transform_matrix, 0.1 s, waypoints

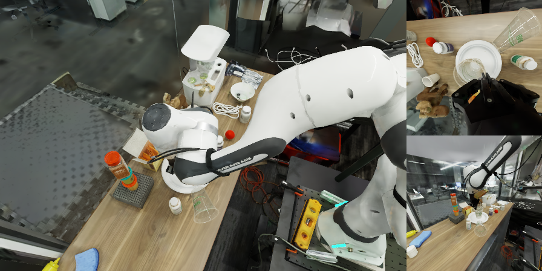R 609 59 133, 0 -20 -98, -1 98 -20, 2. Camera 387 364 835, 23 -52 -82, -91 -41 0
matrix: -1.000 -0.008 0.001 0.609 -0.008 0.979 -0.202 0.059 0.000 -0.202 -0.979 0.133; gripper: 0.002

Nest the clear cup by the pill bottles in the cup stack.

matrix: -1.000 -0.005 0.000 0.608 -0.005 0.979 -0.206 0.059 0.001 -0.206 -0.979 0.135; gripper: 0.026
